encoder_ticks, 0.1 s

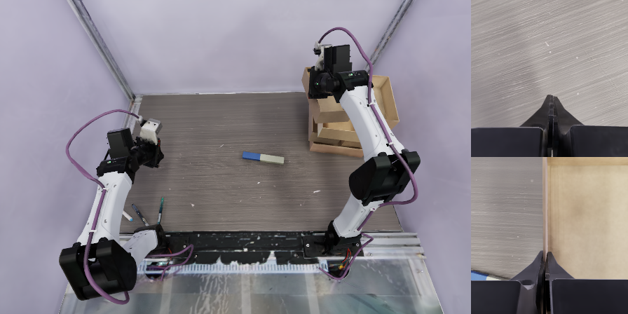R joints 8 104 109 -46 3 4, 481 -242 266, 75 6 -66, 7 -100 -2, 3. L joints 11 62 47 -30 23 21, 297 304 156, 72 -26 -65, -34 -94 0, 0. Camera -113 16 856, 49 2 -87, 0 -100 -3
2135,3229,3285,1526,2080,2089,3,2168,2748,2579,1711,2305,2283,0

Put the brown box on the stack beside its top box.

2100,3321,3390,1509,2183,2155,0,2168,2748,2579,1711,2305,2283,0
